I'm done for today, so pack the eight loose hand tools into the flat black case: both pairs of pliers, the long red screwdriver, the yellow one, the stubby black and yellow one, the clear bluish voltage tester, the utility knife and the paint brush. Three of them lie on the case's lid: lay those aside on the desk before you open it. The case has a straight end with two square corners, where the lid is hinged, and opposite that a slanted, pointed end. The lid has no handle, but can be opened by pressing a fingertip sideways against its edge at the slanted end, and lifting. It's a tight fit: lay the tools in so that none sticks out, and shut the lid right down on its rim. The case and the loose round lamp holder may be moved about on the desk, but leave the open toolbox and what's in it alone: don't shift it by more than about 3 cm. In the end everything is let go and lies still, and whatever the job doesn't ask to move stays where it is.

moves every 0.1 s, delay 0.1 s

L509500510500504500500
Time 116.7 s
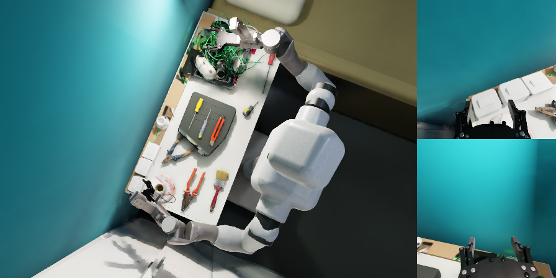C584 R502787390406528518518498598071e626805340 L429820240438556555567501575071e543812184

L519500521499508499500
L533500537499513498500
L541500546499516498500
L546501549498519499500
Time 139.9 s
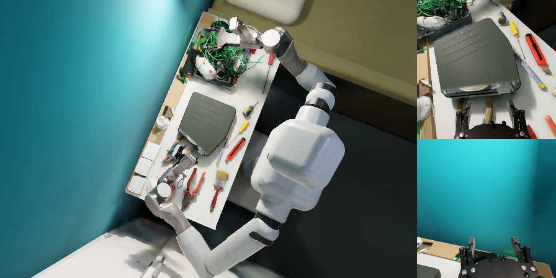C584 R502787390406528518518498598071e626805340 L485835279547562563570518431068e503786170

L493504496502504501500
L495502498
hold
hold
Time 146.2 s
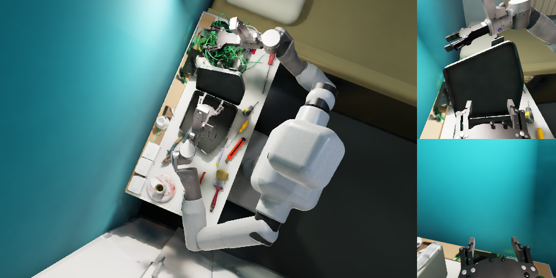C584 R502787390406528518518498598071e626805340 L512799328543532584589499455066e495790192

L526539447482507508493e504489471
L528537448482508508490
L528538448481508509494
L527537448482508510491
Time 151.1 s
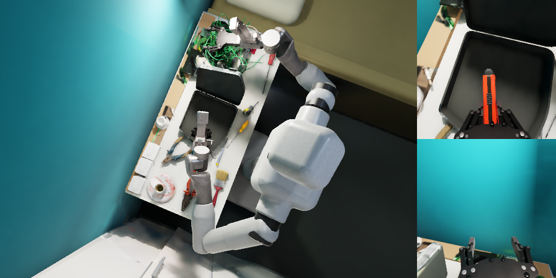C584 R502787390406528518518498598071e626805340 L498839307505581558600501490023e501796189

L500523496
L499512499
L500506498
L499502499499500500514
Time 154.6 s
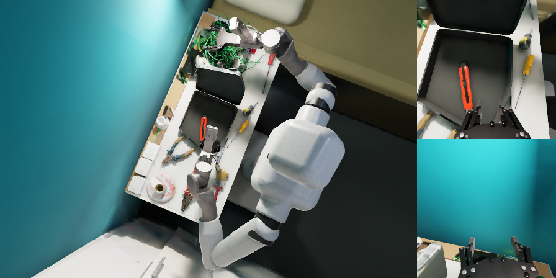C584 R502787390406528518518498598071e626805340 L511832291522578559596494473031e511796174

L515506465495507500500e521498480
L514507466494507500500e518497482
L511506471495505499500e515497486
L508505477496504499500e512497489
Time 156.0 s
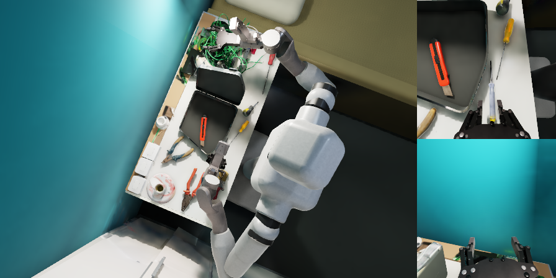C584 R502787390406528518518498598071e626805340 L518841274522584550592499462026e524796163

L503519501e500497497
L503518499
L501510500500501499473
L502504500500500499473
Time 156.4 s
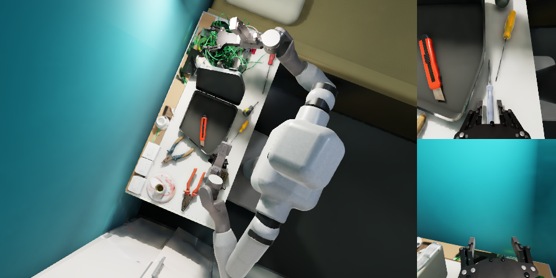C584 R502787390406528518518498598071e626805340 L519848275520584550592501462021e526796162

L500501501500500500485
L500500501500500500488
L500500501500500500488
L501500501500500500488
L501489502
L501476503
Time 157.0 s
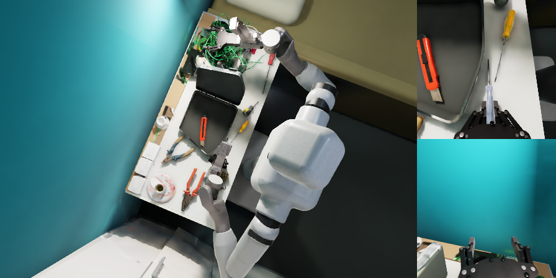C584 R502787390406528518518498598071e626805340 L520848275521584550592500462013e526796163

L500468505
L498468505
L498480504
L498492502e493496500
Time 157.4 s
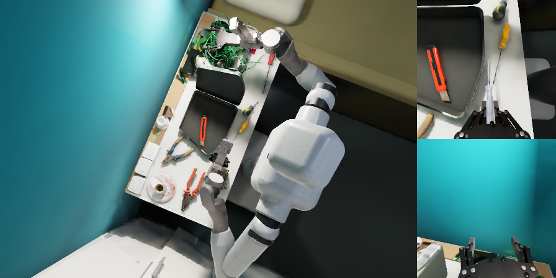C584 R502787390406528518518498598071e626805340 L520838276521584550592500462013e522796164

Le496496498
hold
hold
hold
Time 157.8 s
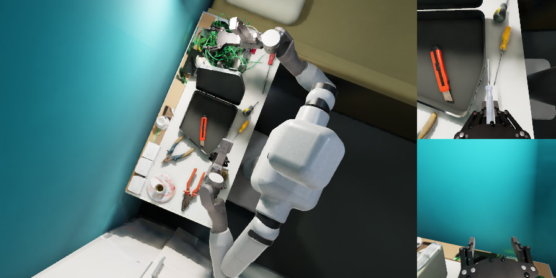C584 R502787390406528518518498598071e626805340 L520836276521584550592500462013e520795166

L501499515500501500490
L501499529500503500490
L502496551501505500490
L502496564501506500490
L503495565501507500490e463504567
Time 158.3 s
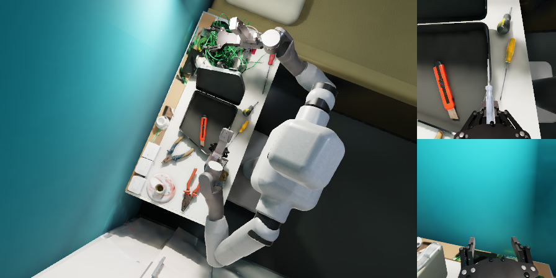C584 R502787390406528518518498598071e626805340 L520836290523584549591500458013e513800179

L501496558500506500490e468496560
L497502542500504502490
L499506530500503501490
L501520514
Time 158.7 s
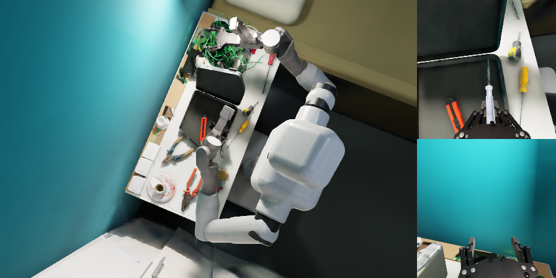C584 R502787390406528518518498598071e626805340 L521836310527584548587500451013e504801200

L500529505
L501529498e506504494
L501523498e504502495
L499512498
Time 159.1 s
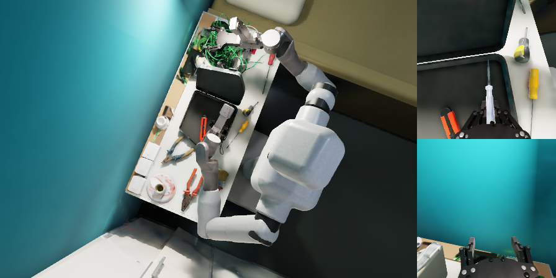C584 R502787390406528518518498598071e626805340 L521845313527584548587500451013e506803201

L500506498
L500501500500500500514
L500501500500500500508
L500501500500500500506
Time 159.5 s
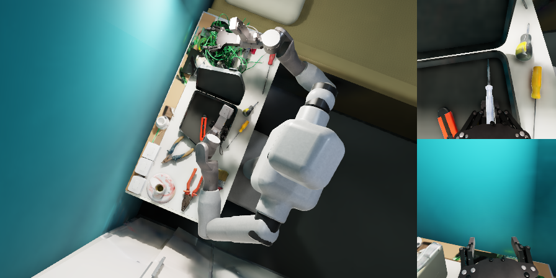C584 R502787390406528518518498598071e626805340 L521847312527584547587500451017e506803201

hold
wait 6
L500487499502500499500
L499474498504500498500
L495465492507498496500
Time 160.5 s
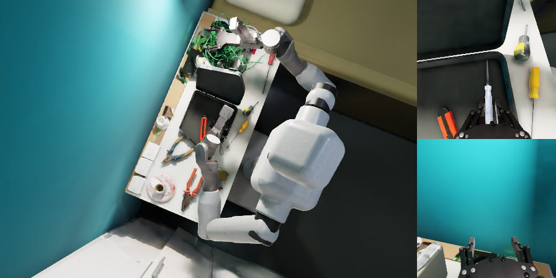C584 R502787390406528518518498598071e626805340 L522844312528583549587500450021e506803199

L492463486509495495500
L488469473511489493500
L486475464513485491500
L483480453514481490500
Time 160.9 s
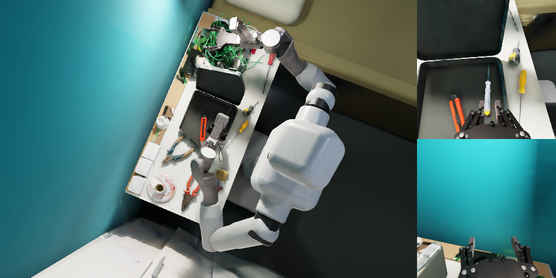C584 R502787390406528518518498598071e626805340 L519831305530572563591498459021e513802186

L481480447515479490500
L483485440514481493500
L484490436511483495500
L491500432505489498500
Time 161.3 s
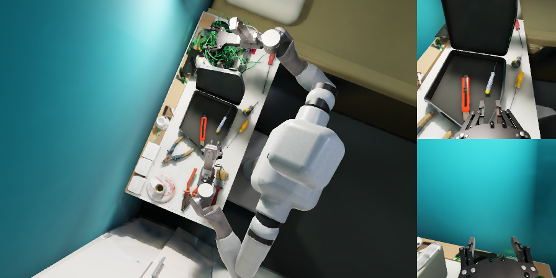C584 R502787390406528518518498598071e626805340 L512822285519552583598493482021e538796160

L494508430500494501500
L501515431495500504504
L503520432491504506500
L505523434489506507505e529461488
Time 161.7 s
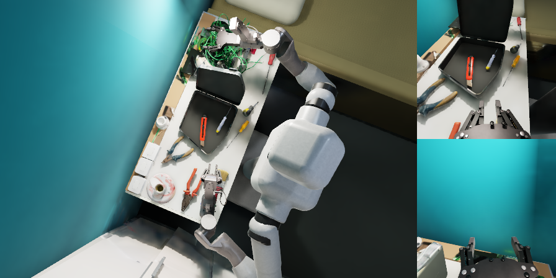C584 R502787390406528518518498598071e626805340 L510824259513552585599497486022e559777145

L504522435489506508500
L505519443490505507500
L503517450492504507500
L502512464495503505500
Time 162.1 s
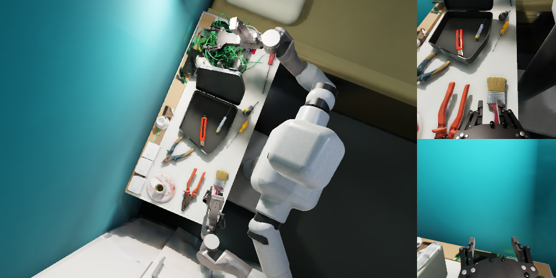C584 R502787390406528518518498598071e626805340 L512832236514564576597506477026e569766143

L501509473496502503500
L500504487
L500501495
hold
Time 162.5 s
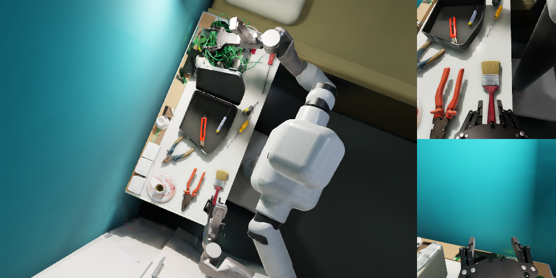C584 R502787390406528518518498598071e626805340 L513835227513568573596509474026e572762143

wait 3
L502511507494502502500
L504522515489503503500
L506522518492503502500
L506520514496503501500
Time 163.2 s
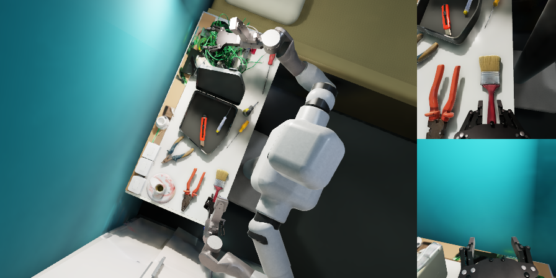C584 R502787390406528518518498598071e626805340 L513841229512575565595509472026e569763142

L504518508
L502517505e495509502
L501510502500500500473e500507502
L500503501501499500473
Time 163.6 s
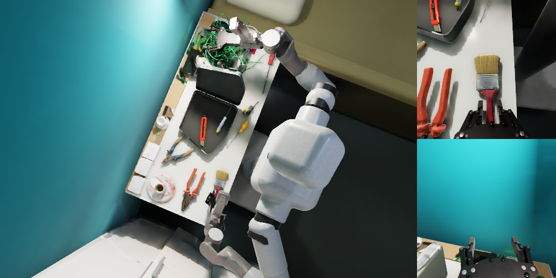C584 R502787390406528518518498598071e626805340 L515847232513577563595509469021e565766141

L499500500501499500485
L499501500500500500486
L499500500500500500486
L500500500500500500486
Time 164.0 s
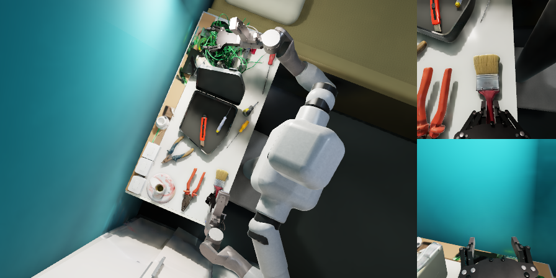C584 R502787390406528518518498598071e626805340 L515848232513576563595509470014e565766142

L499490501502500498490
L497480502503500497490
L495475501503500497490
L496475501504501497490
L496486500
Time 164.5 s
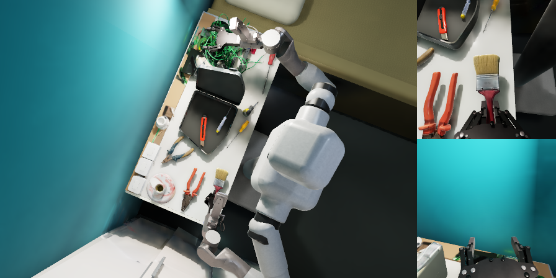C584 R502787390406528518518498598071e626805340 L514840233517573567595505470014e565766142

L497496500e496495497
Le497495498
hold
hold
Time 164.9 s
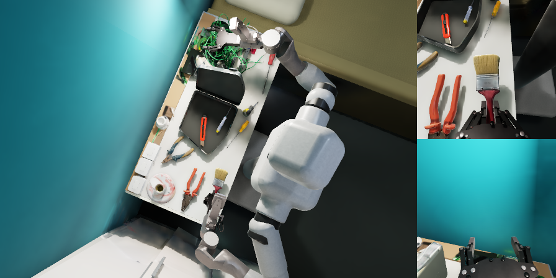C584 R502787390406528518518498598071e626805340 L513838233517572568595505470014e564765141

hold
L494496512502496500490
L487492524505492499490
L479485542511489498490
L473482553514486498490
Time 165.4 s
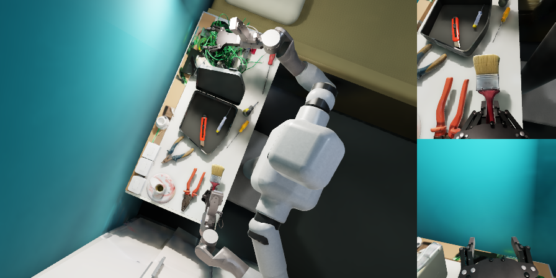C584 R502787390406528518518498598071e626805340 L509836240512568572597506478014e562768142

L473482560513487499490
L476482563512490498490
L481482567510494497490
L483485568508497497490
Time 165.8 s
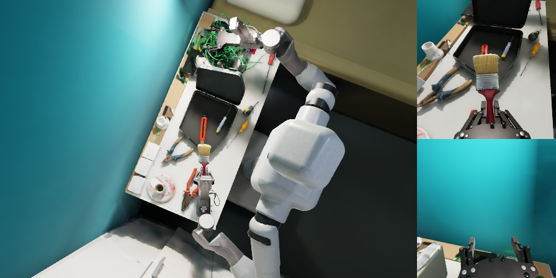C584 R502787390406528518518498598071e626805340 L499830263501555583600504496014e553782148

L488488570504501497490
L490492570500504497490
L491498571494506499490
L493504572488508501490
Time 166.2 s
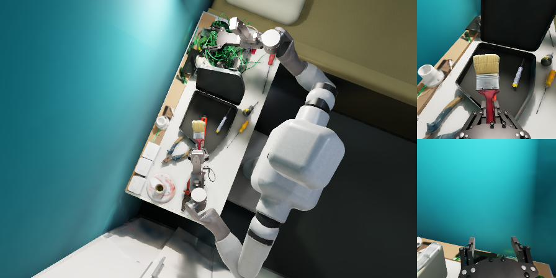C584 R502787390406528518518498598071e626805340 L494828289504555584600498496014e535799165

L496507568485510503490
L496509563483510504490
L497512547486508504490
L498512535490506504490
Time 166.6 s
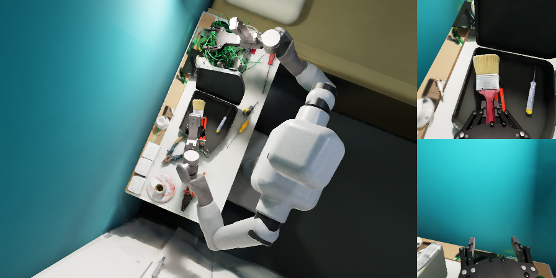C584 R502787390406528518518498598071e626805340 L492833313511572569599499485014e512805192

L499524516494503502490
L501530506497502500490
L501530498
L502523499
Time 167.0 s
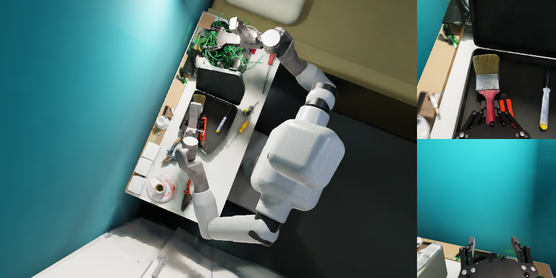C584 R502787390406528518518498598071e626805340 L492842319512577563598500481014e507804201

L501512500
L501505500
L501501500500500501514
L500501500500500501508
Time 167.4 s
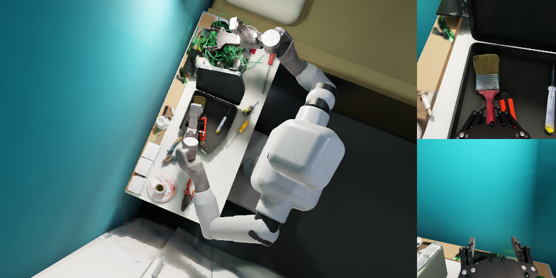C584 R502787390406528518518498598071e626805340 L492846319512577563598500481015e509805201

L501501500500500500506
hold
hold
hold
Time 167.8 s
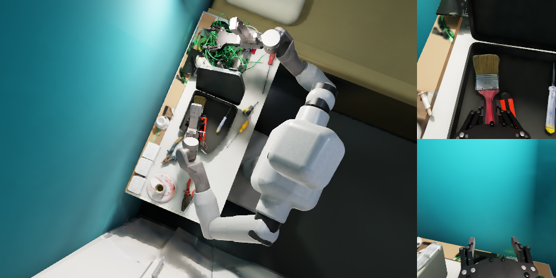C584 R502787390406528518518498598071e626805340 L492846319512577563598500481022e509805201

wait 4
R511502501500495496500 L500486499
R523504502501490493500 L500472497
R541507508503485487500 L497465491502499501500
R552510508504481483500 L496468485502498501500
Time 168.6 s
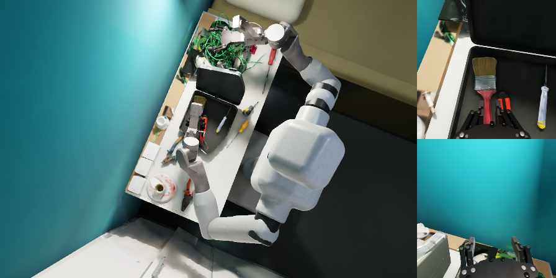C584 R508788389406534507506497600071e631800344 L493840318512577563598500481022e508804200

R558510512506479482500 L496479468504495500500
R559512511507478482500 L497487456506492500500
R559513512509479483500 L496494440506489500500
R557513511510480483500 L498493434506489500500
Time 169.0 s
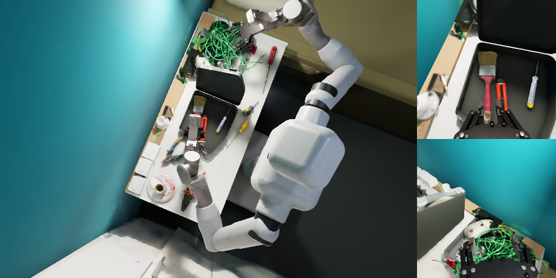C584 R530791390419555482472491596071e644781354 L491832305507572569599501489022e514803186

R554516509511480484500e522446512 L496495429505490500500
R552518506512480485500e526427510 L496497429504491501500
R552529502514479483495 L493500427501494501509
R552535500516478483495 L494502427498496501509
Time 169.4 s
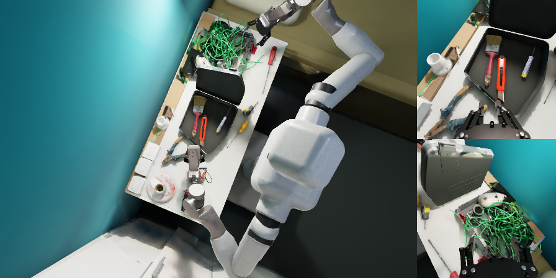C584 R550797393438573472444483581070e652762358 L489828279497566575600502502023e534797162

R548539497516479485491 L490504426495498502515
R544540495517480487493 L491506427494500502511
R538543492518481490489 L488507427493501503517
R533546490519481492492 L488508427492502502512
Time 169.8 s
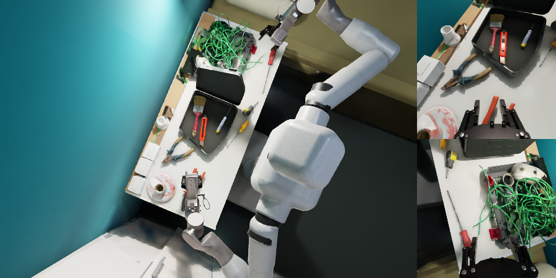C584 R569812393462590479419478555060e657751356 L486829251495569572600505502041e548782147

R527544488516484494489e514513477 L488507434492502502515
R521540487514486496493e512518476 L488505442494501502509
R510527491510491500493 L492503458496500501509
R507519491506494500500 L494503469497499501505e505484494
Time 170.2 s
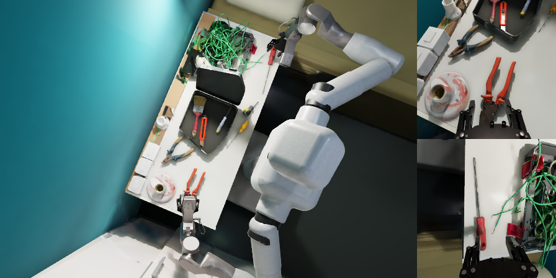C584 R579829390472596494408475530048e661754348 L482831227495575566600508498058e556774143

R504510496503497500500 L497501485e500487495
R501503497e501507496 L499502493
Re500507498
hold
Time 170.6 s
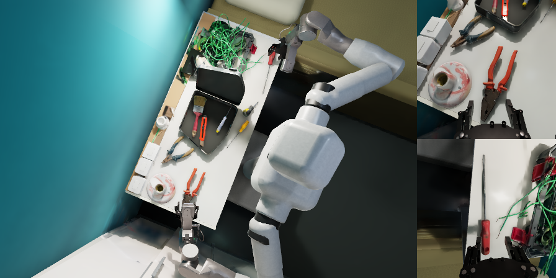C584 R580832388473596497407474525046e663755344 L481831222494576565600509498061e557770142

hold
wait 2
R502516499506501496492
R503530499511503493492
R499521493506502496494
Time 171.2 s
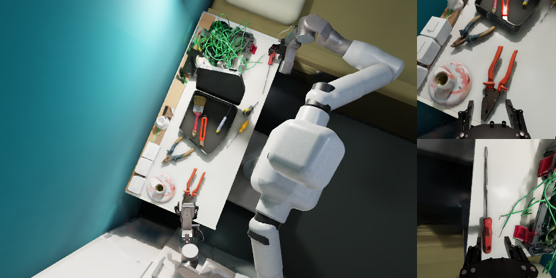C584 R581836390477597504406476525041e663757344 L480831222494576565600509498061e557770142

R497517494502500499500e499513497
R497520500503501499500e497516498
R495521500
R495517500
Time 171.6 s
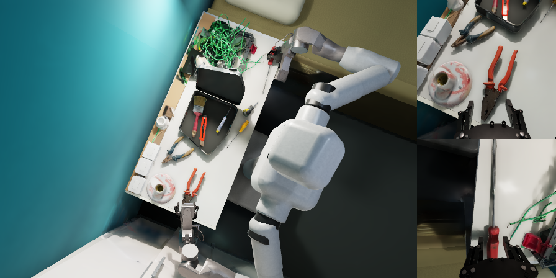C584 R581845388480598509406478525038e662760343 L480831222494576565600509498061e557770142

R497509501500500500464
R498503501500500500464
R498500502501500501476
R499500501501500501481
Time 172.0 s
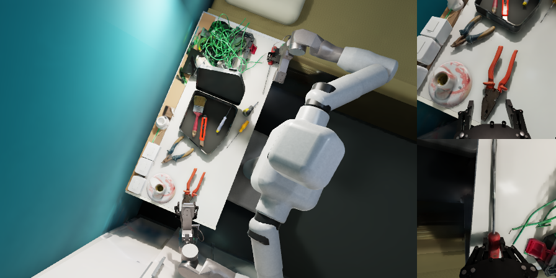C584 R580848388480598509406478525021e661761345 L480831222494576565600509498061e557770142

R500500500500500500481
R500500500500500500481
R502488498
R503477496
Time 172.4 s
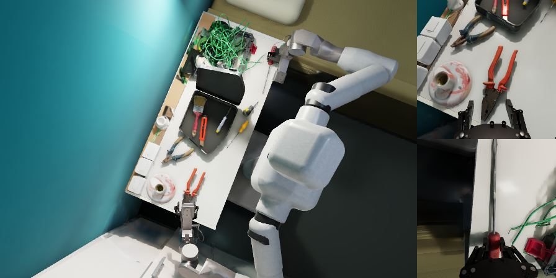C584 R580847388480597510406478525021e662761344 L480831222494576565600509498061e557770142

R503471496
R504471496
R503483498
R501494500
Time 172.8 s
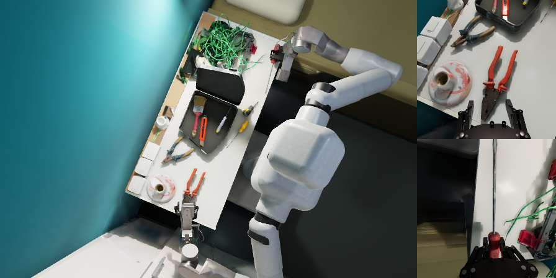C584 R582838386480597510406478525021e664760340 L480831222494576565600509498061e557770142

hold
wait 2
R495495486494501500490
R490492473488501501490
R482486458481502503490
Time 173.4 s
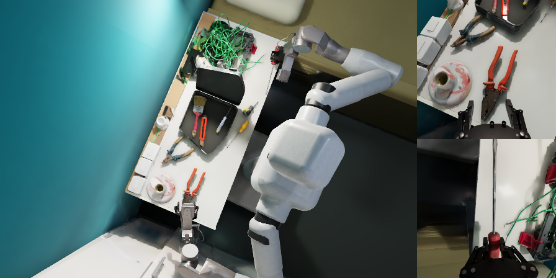C584 R581836382480598504406479528021e664759340 L480831222494576565600509498061e557770142

R478482448476504504490
R475480443475504505490e496490513
R476481442475504506490e498488511
R479482441474504506490
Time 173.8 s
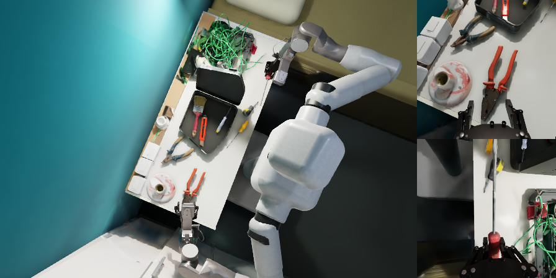C584 R572829360472592471409485540021e663758344 L480831222494576565600509498061e557770142

R479482440474505506490
R477482440474506508490
R477482439474507509490
R477482439474508510490
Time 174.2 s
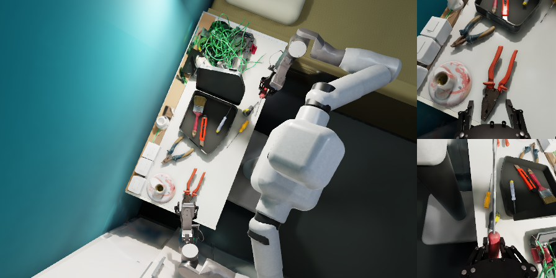C584 R563821335460572443414492551021e663758343 L480831222494576565600509498061e557770142

R477481439474508511490
R476483442478507512490
R475485446481506512490
R468491451489502512490
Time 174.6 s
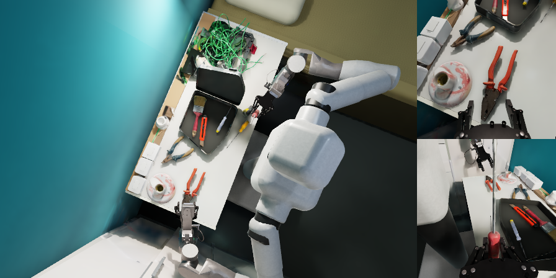C584 R553814312443542429421498562021e663763339 L480831222494576565600509498061e557770142

R461497456496498512490
R450502454506493512490
R442508452514491511490
R444508453519490511490
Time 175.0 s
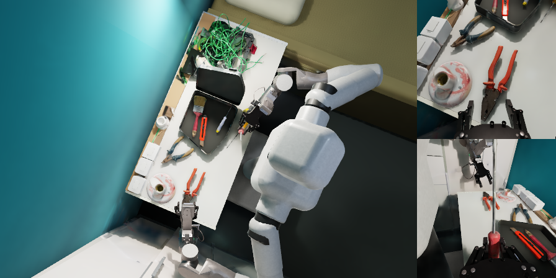C584 R536816294440534428420486559021e654776344 L480831222494576565600509498061e557770142

R449508457521491510490
R456506473522494507490
R462506488523496504490
R468506511525499501490
